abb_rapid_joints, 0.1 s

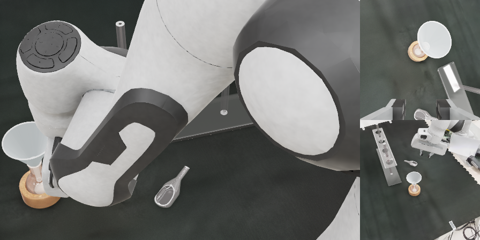R joints 7 -5 14 -151 -29 161 32, 440 173 230, 33 -7 -94, 82 -48 32, 32. Camera -169 261 896, 64 -28 -72, -40 -92 0
MoveAbsJ [7.4,-5.4,13.7,-151.2,-28.8,160.7,31.7], vmax, fine, tool0;
g_MoveTo 32.3;

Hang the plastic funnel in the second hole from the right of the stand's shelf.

MoveAbsJ [6.3,5.4,16.0,-142.4,-53.6,162.4,42.6], vmax, fine, tool0;
g_MoveTo 31.9;
